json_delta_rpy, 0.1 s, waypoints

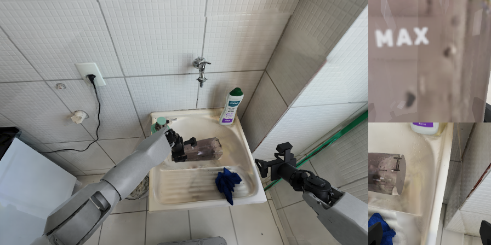R 419 -314 149, 78 15 -60, 18 -98 -1, 89. L 570 23 -59, 2 -31 -95, -100 -10 1, 85. Base. Head -5 55. Camera 166 55 783, 59 -6 -81, -9 -100 1

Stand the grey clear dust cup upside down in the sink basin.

{"right": {"position": {"x": -0.2, "y": 0.2, "z": -0.2}, "rotation": {"roll": 0.1, "pitch": 0.1, "yaw": -0.2}}, "left": {"position": {"x": 13.4, "y": -15.0, "z": 32.4}, "rotation": {"roll": 9.0, "pitch": -7.2, "yaw": -10.3}, "grip": 0.48}, "base": {"forward": -1.2, "left": -0.6, "turn_left": 0.0}}
